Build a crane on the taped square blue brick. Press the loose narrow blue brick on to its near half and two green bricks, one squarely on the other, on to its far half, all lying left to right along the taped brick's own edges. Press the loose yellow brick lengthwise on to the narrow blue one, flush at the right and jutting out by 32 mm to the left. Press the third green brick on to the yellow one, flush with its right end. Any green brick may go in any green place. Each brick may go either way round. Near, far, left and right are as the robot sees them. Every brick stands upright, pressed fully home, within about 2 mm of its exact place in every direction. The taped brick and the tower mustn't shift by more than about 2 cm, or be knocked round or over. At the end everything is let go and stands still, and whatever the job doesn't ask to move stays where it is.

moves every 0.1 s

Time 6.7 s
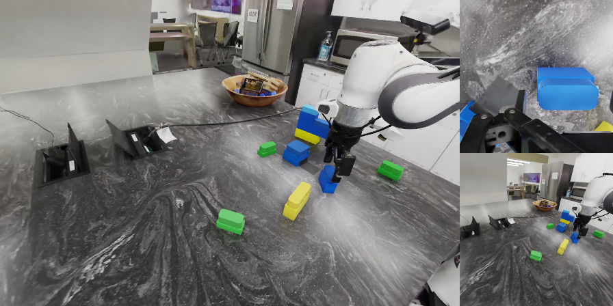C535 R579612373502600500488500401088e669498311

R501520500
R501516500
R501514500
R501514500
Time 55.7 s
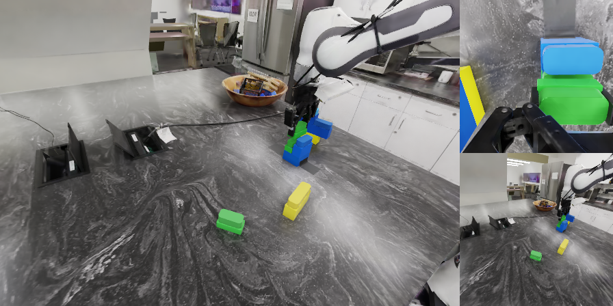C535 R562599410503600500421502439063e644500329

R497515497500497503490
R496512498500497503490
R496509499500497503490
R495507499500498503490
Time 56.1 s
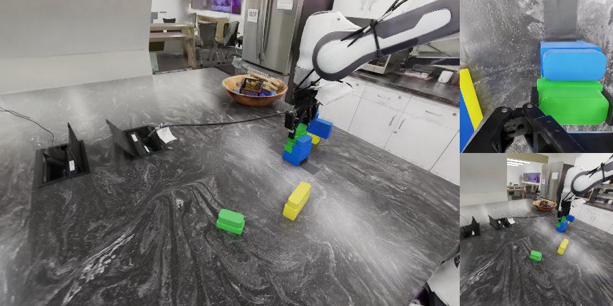C535 R562600409503600500421502438063e644500329

R495507500500498503490
R495507500500498503490
R496506500500498503490
R498505500
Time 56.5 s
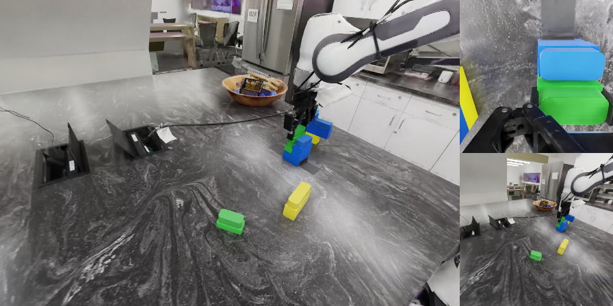C535 R561602409501600500422500437063e644500329

R499502500
R500500501
hold
hold
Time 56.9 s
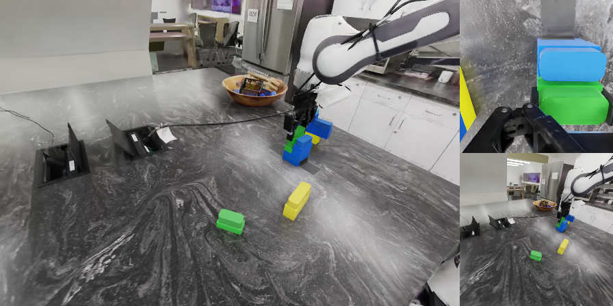C535 R561602409500600500422500437063e644500329

hold
hold
hold
R500500499
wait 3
R501502499
R501503499
R501503499
R501503499
R501506499
R501508499
R501510499
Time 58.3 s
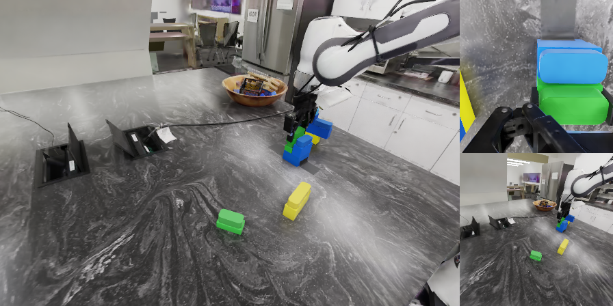C535 R561604409500600500423500437063e644500329

R501511499
R501511499
R501513499
R501515499
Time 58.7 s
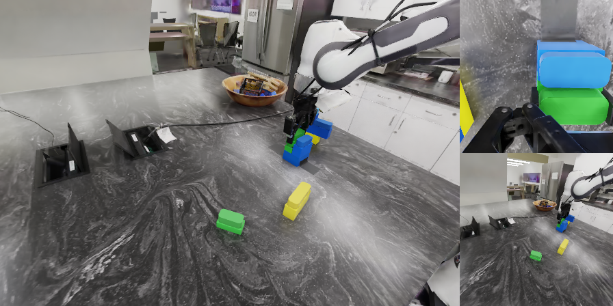C535 R561605409499600500423499437063e644500329

R501517499
R501515499
R502517499
R502518499
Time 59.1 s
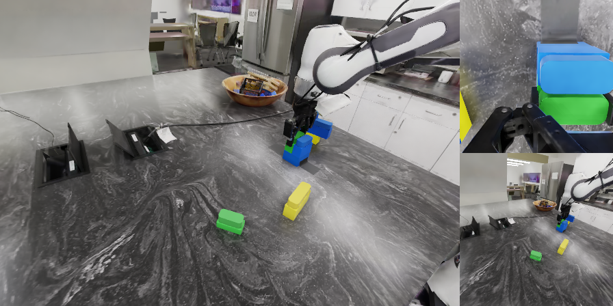C535 R562607409499600501422499437063e644500329

R502515499
R502519498
R503523498
R503523498
R503527497
R504531497
R504531497
R504535496
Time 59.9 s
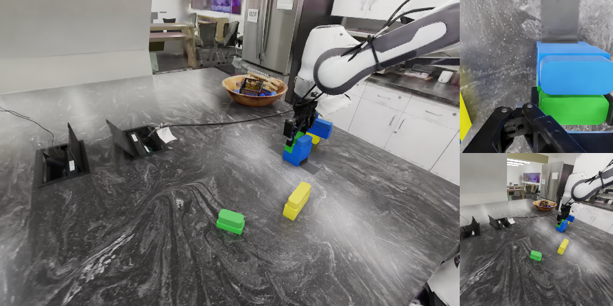C535 R562608409498600501422499437063e644500329

R504539496
R504539496499500497490
R505543495498500497490
R506547495498500497490
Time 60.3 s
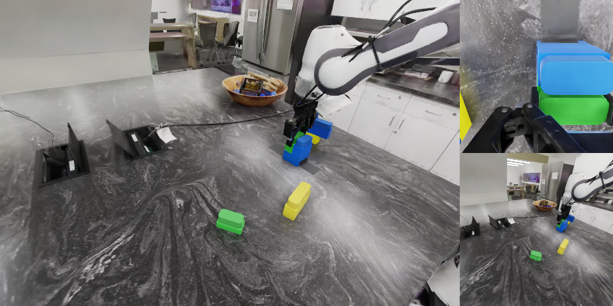C535 R561608409497600502422499437063e644500329

R506547495498500497490
R506550494498500497490
R500500500500500500490
hold
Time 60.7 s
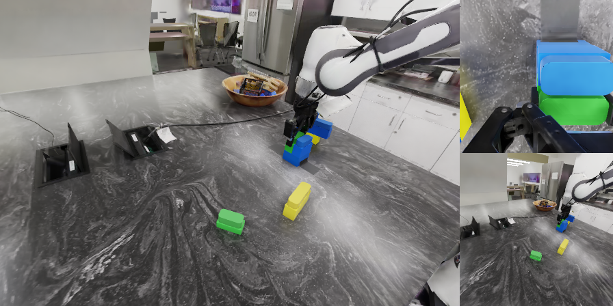C535 R561608409496600502422499437063e644500329

hold
hold
R500501500500500500525
R500501500500500500525
R500501500500500500525
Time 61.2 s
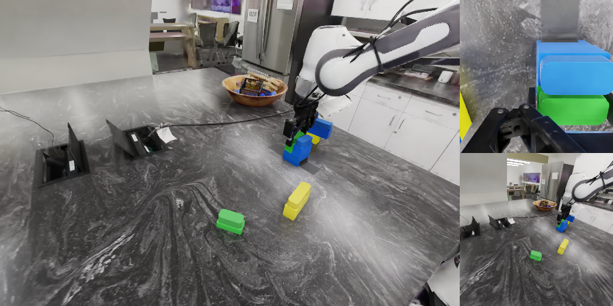C535 R561608409496600502422499437075e644500329

R500501500500500500519
R500501500500500500506
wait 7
R500487500
R500474500
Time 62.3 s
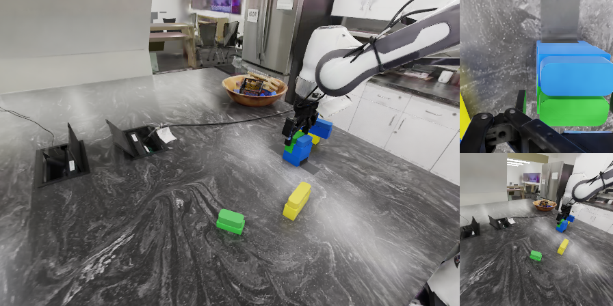C535 R561607409496600502422499437087e645500328

R499465497500492500500
R500459493500485499500
R500463485500479498500
R499470478500476498500
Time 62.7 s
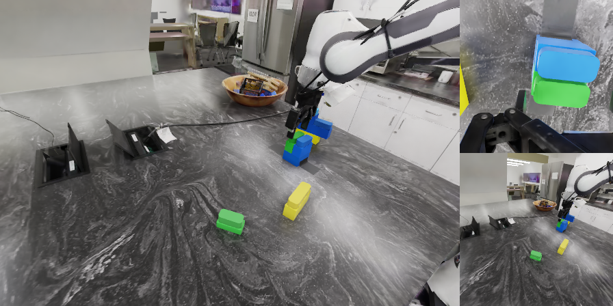C535 R561598407496600502433499426087e647499326

R499480472500475498500
R498486469500474498500
R500492467500474498475
R502496465500474498475
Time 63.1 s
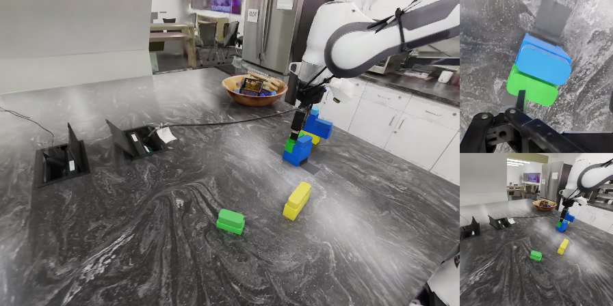C535 R558595399496600501455499411078e650498323

R503498464500474498476
R504498464500474498493
R504499464501474498500
R504499465501474498500
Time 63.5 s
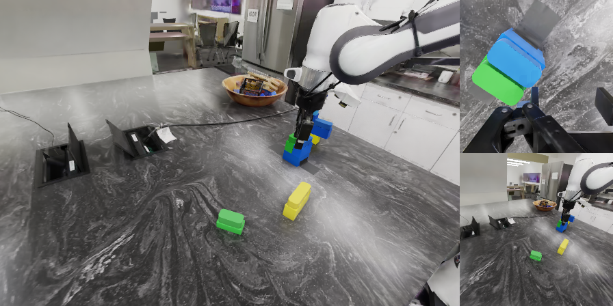C535 R556596389497600500482499402063e652498321

R504500466501474498500
R504501467501474499500
R503501468501474499500
R503501468501474499500
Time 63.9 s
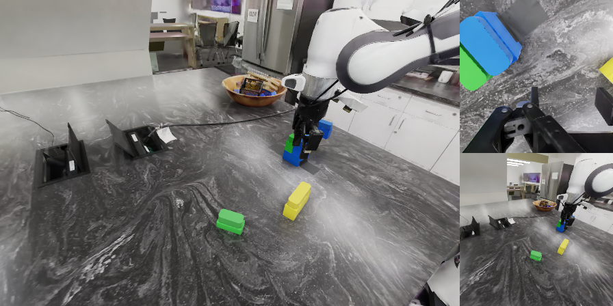C535 R555598380498600499509499400063e654497319

R502501468502474499500
R501501468502475499500
R501501468502475500500
R501501469502474500500
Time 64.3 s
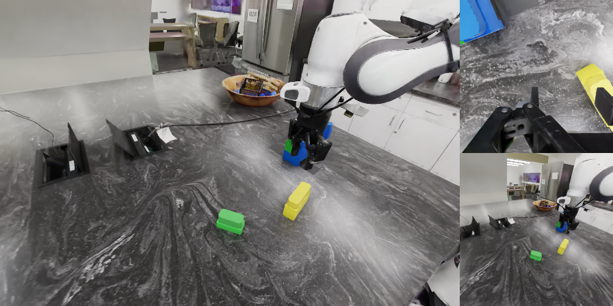C535 R554600370499600499535499407063e656497317

R501501470502474500500
R501501471502474500500
R502499479502482500500
R502499482502484500500
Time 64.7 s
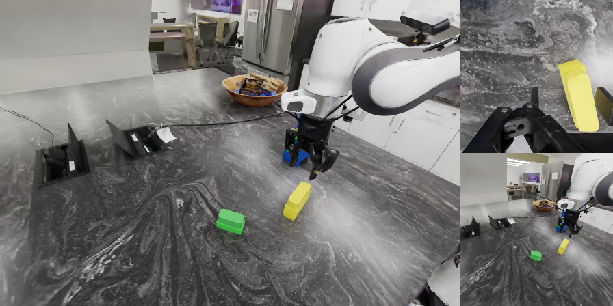C535 R553601361500600498557499418063e657497316

R502499484502485501500
R502499485502485501500
R503499487502488501500
R503500490502490500500
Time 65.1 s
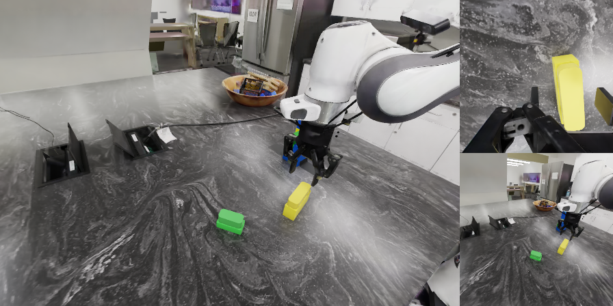C535 R552603357500600499568499426063e658497316

R503500492502491500500
R503501493502491500500
R502502494502491501500
R502503494502491501500
